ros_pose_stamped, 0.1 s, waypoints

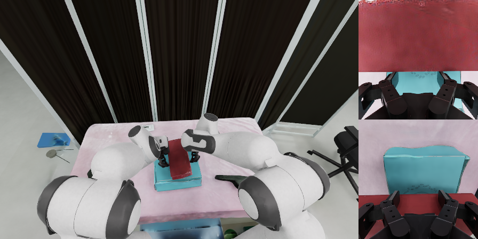R 466 -51 181, -5 24 -97, -99 -12 2, 68. L 451 92 172, 6 -39 -92, -99 -12 -1, 68. Camera -57 38 1090, 66 -2 -75, -3 -100 0
right_pose: {position: {x: 0.4657, y: -0.0506, z: 0.1811}, orientation: {x: -0.741, y: 0.660, z: 0.098, w: 0.074}}
right_gripper: {position: 0.0678}
left_pose: {position: {x: 0.4508, y: 0.0922, z: 0.1722}, orientation: {x: 0.733, y: -0.649, z: 0.158, w: 0.130}}
left_gripper: {position: 0.0681}

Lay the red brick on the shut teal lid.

right_pose: {position: {x: 0.4410, y: -0.0237, z: 0.1628}, orientation: {x: -0.734, y: 0.667, z: 0.100, w: 0.085}}
left_pose: {position: {x: 0.4331, y: 0.0935, z: 0.1625}, orientation: {x: 0.723, y: -0.656, z: 0.160, w: 0.144}}
